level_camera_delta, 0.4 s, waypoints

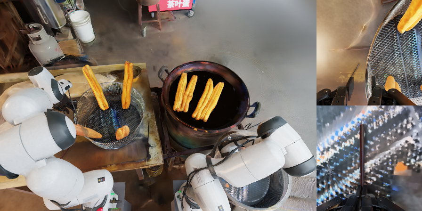R 508 1300 273, -2 100 0, -77 -1 -63, 6. L -504 963 556, 7 100 0, 99 -7 16, 35. Camera 1182, 1 85 53, 100 -2 0

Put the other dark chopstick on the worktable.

R523354472500501500494 L500500500500500500499
